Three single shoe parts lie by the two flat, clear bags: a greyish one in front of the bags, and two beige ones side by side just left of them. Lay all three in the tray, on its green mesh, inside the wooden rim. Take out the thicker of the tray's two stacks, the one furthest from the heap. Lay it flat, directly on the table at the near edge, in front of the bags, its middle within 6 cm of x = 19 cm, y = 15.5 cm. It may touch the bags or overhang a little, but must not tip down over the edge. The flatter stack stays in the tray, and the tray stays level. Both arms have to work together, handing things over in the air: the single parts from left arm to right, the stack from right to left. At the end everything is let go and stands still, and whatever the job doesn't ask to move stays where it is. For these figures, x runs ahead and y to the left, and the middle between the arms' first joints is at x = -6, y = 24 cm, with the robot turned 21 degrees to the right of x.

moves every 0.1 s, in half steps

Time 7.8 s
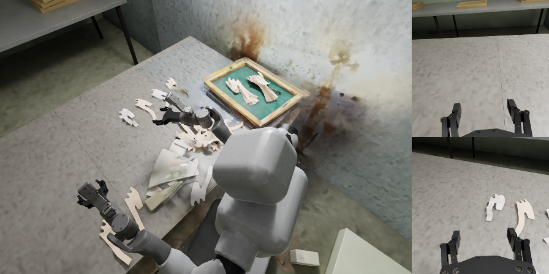C557 R436699412410529532533499594073e558721362 L383696317423527559561502579072e488723242

R508500509500502497478 L508502503499504498474
R513502518502504496478 L519504507497506500474
R531500542503510492485 L543510516493514498483
R547502560504514489500 L562518523489520496500
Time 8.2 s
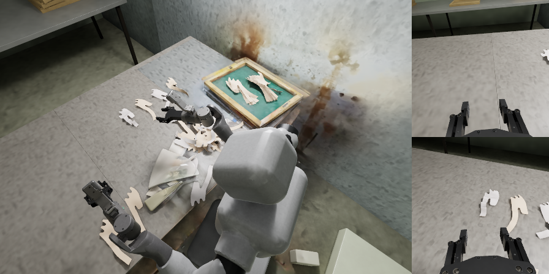C557 R440701417413534535536497593051e559721364 L388697319428530562566504575048e488722239

R567500587505520485500 L587522531486528496500
R580504602507524481500 L606526538483534496500
R591504609509526479500 L617534541482538494500
R596504605507526478500 L622536543481540493500
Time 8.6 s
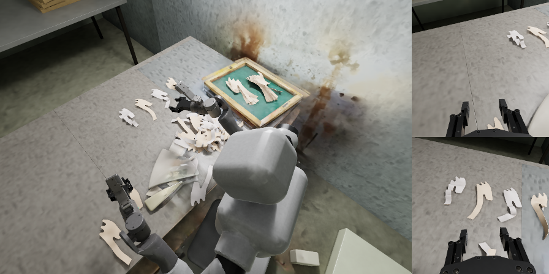C557 R456703437425543550550487586051e564718371 L409703327446540574582508556047e488721229

R605508600507526478500 L622540543479542494500e474476446
R608510594507526478500 L622540543479542494500e467472452
R615516588506526479500 L619544540478540496500
R621518586505524475500e617426581 L621544539480540496500
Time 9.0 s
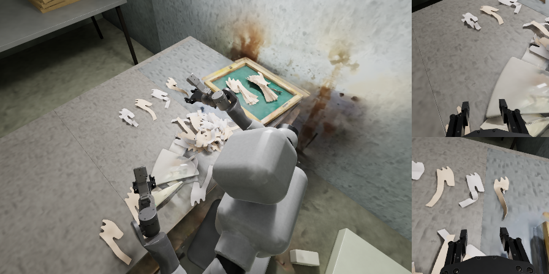C557 R476705454440550563561477576051e577712380 L434712335470553579595511529047e482716222

R635522587508526472500e611430558 L621546536482540494500
R640520583509526474500 L622548532481540493500
R630526562504524478500 L623548526482538494500
R632524558504524478500 L623548520482538494500
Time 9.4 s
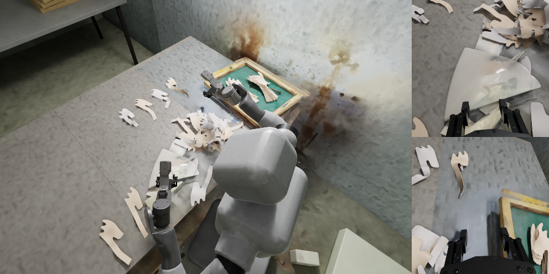C557 R503709469461555574568463563051e594702386 L459722341494564576600508501047e476713221

R635526550506524476500 L625552511480538496500e463480506
R639528544506524476500 L623552502482536497500
R641530534504522478500 L615552496483532496500
R641528532506522479500 L614550491485532495500
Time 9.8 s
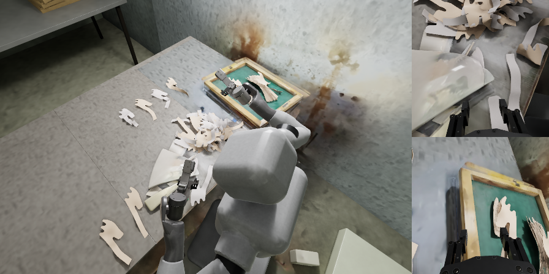C557 R530713477482556581571450550051e606697382 L483732342514573567597503476047e469709223

R641532526506524479500 L593542491487526498500
R640538522504526478500e552470468 L576534493490522498500
R640538519504526478500e549466471 L550522497493514498500
R642536518503524476500 L533514498494508500500e482490513
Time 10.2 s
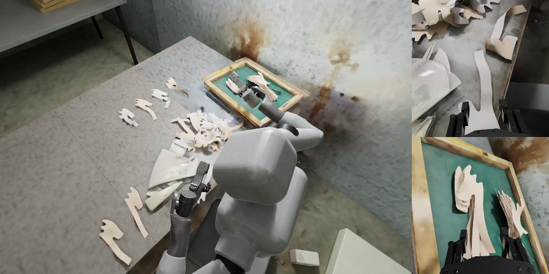C557 R557720482504554584570438536051e615692375 L497738340524576560593500464047e466708226

R640538512504524478500 L513506500e482488507
R635540510504524478500
R614538507503520482500
R595528506503518485500
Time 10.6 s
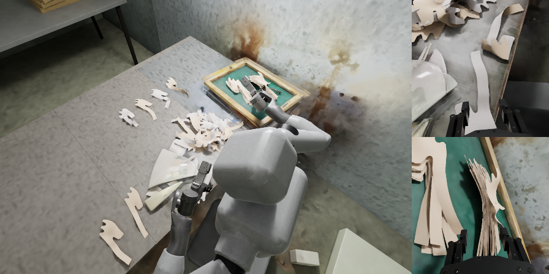C557 R582727484524549584565428524051e620690370 L498738340524577559593500463047e464706227

R564518503502512490500
R539512503500508494500e511480504 Le485484497
R520506501e511480506 Le485486497
R508502501 L496500498
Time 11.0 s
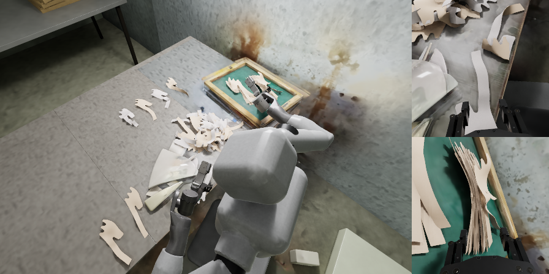C557 R589729485530548583564425520051e621688370 L498739340524577559593500463047e462705227

L502500499
hold
hold
hold
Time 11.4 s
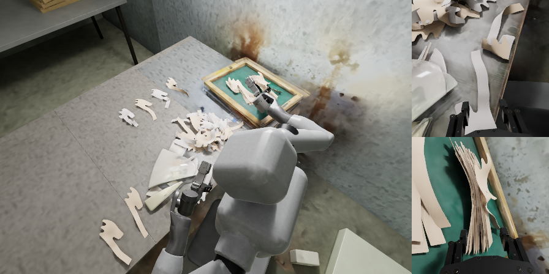C557 R589729485530548583564425520051e621688370 L498739340524577559593500463047e462705227

hold
hold
hold
L502504506
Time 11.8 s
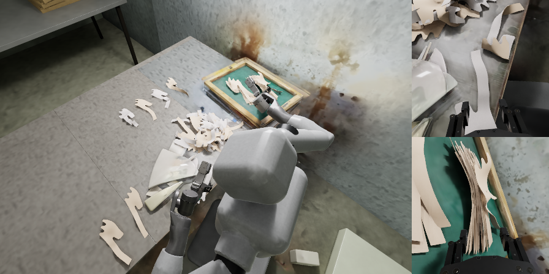C557 R589729485530548583563425520051e621688370 L498739340524577559593500463047e462705227

L505510512502500499500
L512524526504500499500
L517534538504500499500
L524544540503500497500e496506530
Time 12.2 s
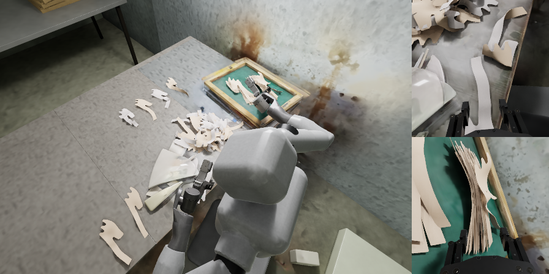C557 R589729485530548583563425520051e621688370 L500743346524575562593500463047e463707230

L520550541503500497500e494502529
L510548523
L502540509
L501530502
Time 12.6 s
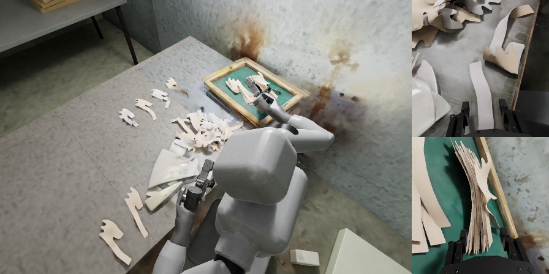C557 R589729485530548583563425520051e621688370 L502751350525574563593500463047e463707233

L502524499
L502514499500500500460
L502506499500500500460e493494501
L502502499500500500465e493494501
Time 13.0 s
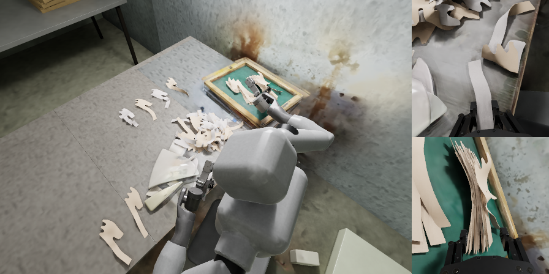C557 R589729485530548583563425520051e621688370 L503753350525574563593500463023e462707233

L497502500500500500478
L499502498500500500478
L499502498498500501478
hold
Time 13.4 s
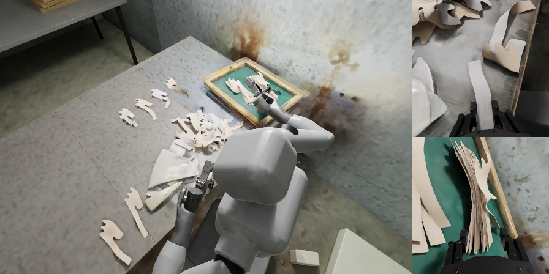C557 R589729485530548583563425520051e621688370 L502754350525574563593500463023e462706233

hold
hold
hold
R501504510 L500490500
R501508520502498499500 L500478500
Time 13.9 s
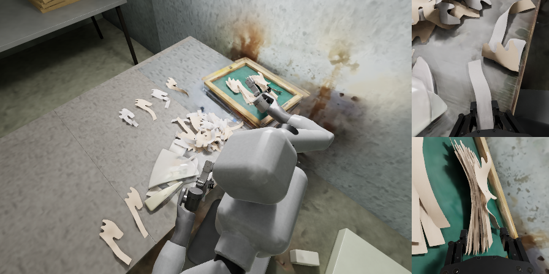C557 R590730486530547583563425520051e621687371 L502753350524575562593500463023e462706234

R504516539 L501448502
R509522550 L501420504
R513524555e491478542 L474400519504496499490e477482525
R513524552e490478540 L447394530504490499490e471478533
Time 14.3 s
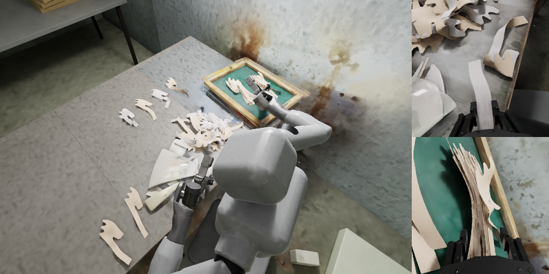C557 R592734495530547583563425520051e619685377 L500739351524575561594498465023e460705237

R516526549 L402428545503482503490
R516528549 L378466555503476503490
R511520541 L365494555500474500490
R508512530 L367496554500474500490e464458526
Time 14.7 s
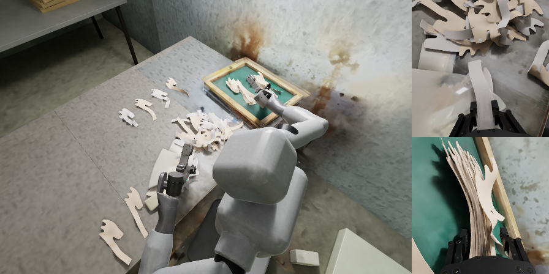C557 R595739504530547583563425520051e617683383 L476733361514575565598499480023e455700243

R500504516501498502460 L364496554500474500490e462454530
R498500507501498502460 L360498552498474501490
R497498503498500501462 L364500551497474500490
R498500501498500501469 L367498551500474500490
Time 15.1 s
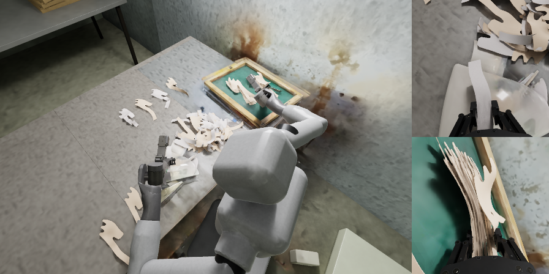C557 R595739505529547583563425520031e616682384 L449733371501576565600500498023e450693250

R497500500498500501470 L364498551500474500490
R497500500500500500470 L364500551500474500490e482454558
L364500551498474501490e485450566
L362504545497472503490
